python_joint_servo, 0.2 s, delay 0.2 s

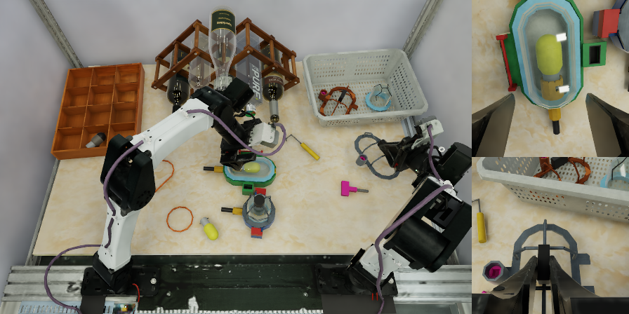R joints -42 86 36 19 -64 -21, 341 -419 120, 88 41 -23, 39 -91 -12, 12. L joints -40 123 110 -63 24 56, 326 -17 99, -10 -46 -88, -99 16 3, 74. Camera -153 -37 957, 48 4 -87, 0 -100 -4
right.servo_j([-0.730, 1.500, 0.625, 0.340, -1.123, -0.370])
right.gripper.move(0.012)
left.servo_j([-0.692, 2.147, 1.915, -1.101, 0.425, 0.982])
left.gripper.move(0.074)

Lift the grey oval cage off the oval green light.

right.servo_j([-0.765, 1.653, 0.566, 0.597, -1.122, -0.353])
right.gripper.move(0.000)
left.servo_j([-0.693, 2.129, 1.914, -1.072, 0.436, 0.969])
left.gripper.move(0.075)
